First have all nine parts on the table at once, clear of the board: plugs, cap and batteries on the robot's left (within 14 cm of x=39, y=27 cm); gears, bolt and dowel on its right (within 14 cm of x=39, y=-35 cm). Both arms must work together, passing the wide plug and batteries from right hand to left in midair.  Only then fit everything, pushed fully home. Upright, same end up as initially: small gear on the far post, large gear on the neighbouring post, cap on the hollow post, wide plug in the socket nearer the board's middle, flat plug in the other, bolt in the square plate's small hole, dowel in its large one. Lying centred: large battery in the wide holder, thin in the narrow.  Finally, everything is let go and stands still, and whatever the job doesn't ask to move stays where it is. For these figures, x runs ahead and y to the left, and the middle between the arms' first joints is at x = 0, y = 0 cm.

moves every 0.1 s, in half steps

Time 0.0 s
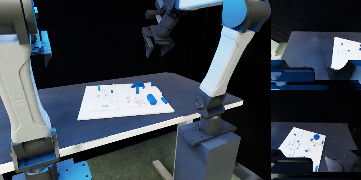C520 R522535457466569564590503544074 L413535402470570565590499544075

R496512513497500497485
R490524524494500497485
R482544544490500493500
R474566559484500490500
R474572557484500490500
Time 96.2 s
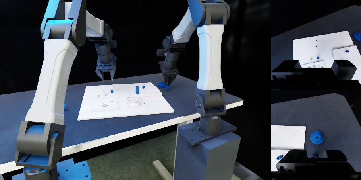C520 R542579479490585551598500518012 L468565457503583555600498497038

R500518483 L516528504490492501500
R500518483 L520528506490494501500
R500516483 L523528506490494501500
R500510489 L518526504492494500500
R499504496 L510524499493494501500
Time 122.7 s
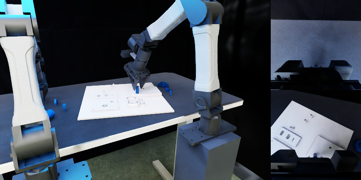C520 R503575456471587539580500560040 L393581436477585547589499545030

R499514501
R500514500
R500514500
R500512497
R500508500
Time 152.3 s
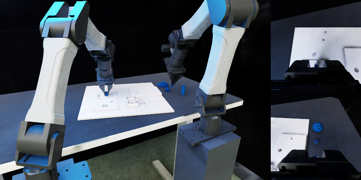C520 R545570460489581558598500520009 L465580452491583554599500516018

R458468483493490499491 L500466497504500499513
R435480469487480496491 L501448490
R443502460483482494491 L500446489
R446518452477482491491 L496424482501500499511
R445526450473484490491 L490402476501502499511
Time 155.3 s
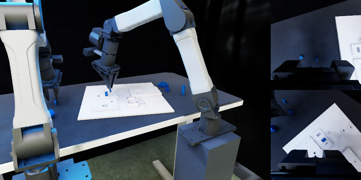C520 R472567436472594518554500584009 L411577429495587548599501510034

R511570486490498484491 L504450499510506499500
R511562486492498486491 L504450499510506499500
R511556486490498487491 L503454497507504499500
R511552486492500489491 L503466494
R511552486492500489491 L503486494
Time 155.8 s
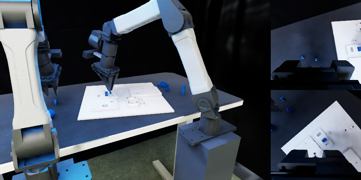C520 R472569436473595518554500584009 L412571429496585552600500508034

R511552486492500489491 L501496496
R513552484490500487491
R511546486492500489491 L497496506
R509528489494500492491 L496496507
R503508494 L496498507
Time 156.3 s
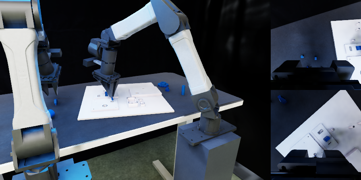C520 R474576434478597514554500584009 L412570428497586551600499508034

R499496499 L497502503
R500496500 L497504503
R500496500 L499504501
R499496501 L499504501
R500496500 L499504501
R500496500 L499504501
R500496500 L499504501
R499496501
R500496500
R500496500
R500496500
R500496500
R500496500
R499496501
hold
R500496500
R500502500 L500516511
R501510499499500499491 L500528520
R501514499497500497491 L500540525501498501500
R503518500 L500542525
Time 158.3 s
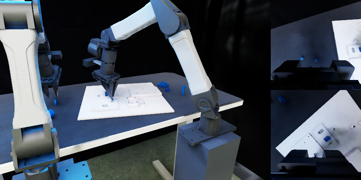C520 R474576434478597514554500584009 L411574430496585552600499508034

R504520499497500494491 L499536524
R504522499497500494491 L501530521
R504522499497500494491 L504524513
R504520499 L506520511
R504518499 L506518511
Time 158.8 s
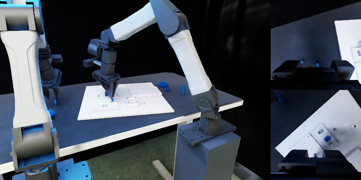C520 R474576434479597514554500584009 L410577433495585553600500509034

R504518499 L506522511
R501516499 L506526511
R501510499 L506524514
R501510499 L506518511
R503510500 L507510510
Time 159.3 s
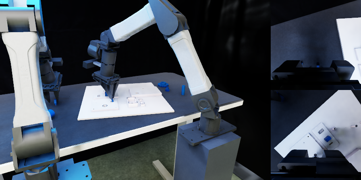C520 R474577434480597513554500584009 L409581434496585552600500509034

R503508500 L507504510
R503508500 L507502510
R503508500 L508502508
R503508500 L507502507
R504508499 L504502504
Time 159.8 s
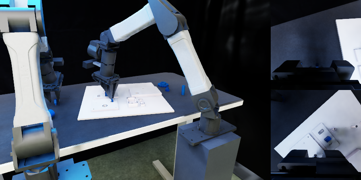C520 R473577434480597513554500584009 L410581435496585552600500509034

R504508499
R504508499
R504508499
R504508499
R496506504501500501491 L500500500499500499466
R489504508503500506491 L500500500499500499466
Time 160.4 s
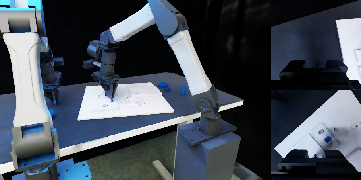C520 R473577434479597513554500584009 L410581435495585553600500509013

R480502514506500508491 L500500497499500499481
R473500518507500513491 L503502494497500500493
R484500510513500521491 L501504493497500500493
R493502504518500533491 L501504493497500500493
R501508499524500541491 L501504493
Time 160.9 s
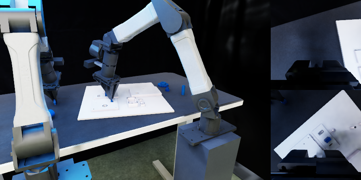C520 R473578434471594518554500584009 L410581436495585553600500509007

R510514493524500541491 L503504494
R508514494517500528491 L503504494
R514520492510500518491 L503504494
R518524487507500510491 L503504494
R521524487504500507491 L503504494
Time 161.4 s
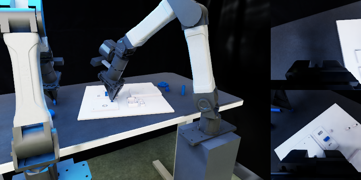C520 R474579433455585528554500584009 L410581436495585553600500509007

R521524487 L503504494
R521520487 L503504494
R517516489 L503502494
R514510492499500499491 L503502494
R510506493500500500491 L503502497
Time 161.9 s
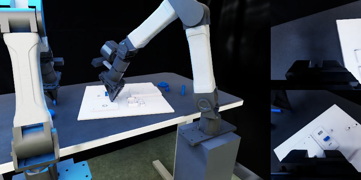C520 R474580433454584529554500584009 L410581435495585552600500509007

R507502496501500501491
R506500497501500504491
R504500496
R504500496
R506500497
R506502497
R504502496
R506502497
R506500497
R506500497
R500490500 L500482497
R496478501503500506491 L500462497
R497476503503500506515 L514438503
R497478503503500506515 L528412509497498500493
R497478503503500506514 L525412517
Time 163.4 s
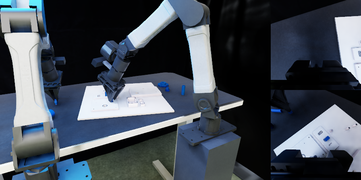C520 R474580433454584529554500584025 L413578434497588547600499508007

R500462500 L542422531504498501493
R503448497 L557442528501494499493
R506436497 L568452531499492499493
R518420501504504507517 L575458538499492499493
R531404509507510510517 L575468541496490499493
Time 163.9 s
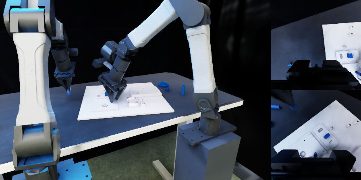C520 R477579432457586527554500584037 L427570440497589546600499507007

R540394514507514513507 L569484535493488499493
R558408524508522511500 L566492530490488499493
R579432534506530508500 L566492524489488497493
R598454535506534506500 L568488528490488499493
R583472521504526501500 L544486521494488497493
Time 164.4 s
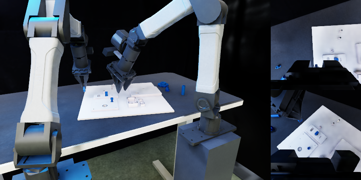C520 R486570435457584533564502577040 L443569446497591541600499510007

R586478519503526500500 L547486521494488497493
R585474523504528501500 L549488521493488499493
R600470530507534501500 L561488530492490500493
R581468524508528503500 L549490521493492499493
R579470523508528503500 L535504510497494497493
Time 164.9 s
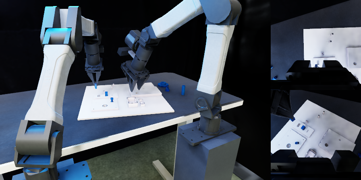C520 R500570439464585538575502566040 L455568451496593537599499512007

R583474521507528501500 L514518503500492497493
R602476526506534500500 L504528510504492499493
R582474520508526500500 L500524514506494500493
R579476517508526500500 L499516521508494500493
R585476517507526499500 L497512528510496499493
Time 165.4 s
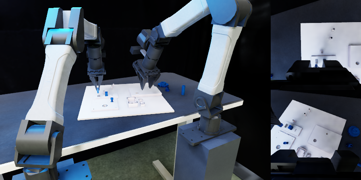C520 R513570444471586543585502553040 L456573449495594533599500514007

R602478523506532500500 L499520527507496499493
R582478517506526500500 L499520521504498499493
R579480511506524500500 L499518521
R581480510506522500500 L499512521507498499493
R596480514506528500500 L499504521507498499493
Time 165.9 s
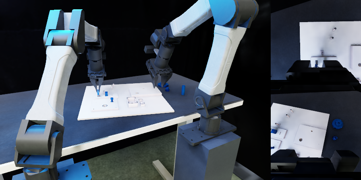C520 R529570449481587546594502535040 L456575449495595532599500514007

R575478510507520499500 L499502521510498499493
R572480507507518499500 L499502521508498500493
R576480509506518497500 L499502518507498499493
R595480513506524497500 L497500514
R575480507507518499500 L499500510
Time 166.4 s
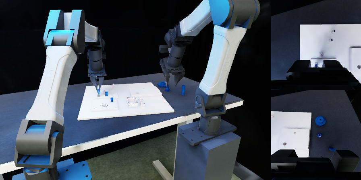C520 R544570453491587548599501516040 L456575451496594535599499515007

R562478506507514499500 L500502506
R552478504506510500500
R555478507506512500500 L500496503
R552478507506510500500 L500494503
R540478509506506500500 L500494503
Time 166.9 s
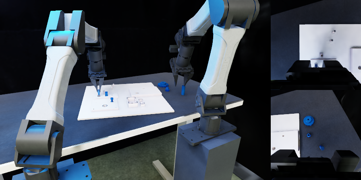C520 R554570454497588548600500505040 L456576451495594534599499515007

R533478510506504500500 L500494503
R524476510508502500500 L500494503
R520476511508502500500 L501496501
R518478513510500501500
R520482514508502500500
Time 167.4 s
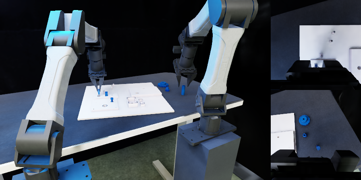C520 R558571454499588547600500501040 L456575452496593535599499515007

R521484516508502500500
R518484516511500500500
R514478517513500499500
R511476517514498500500
R508476517514498500500
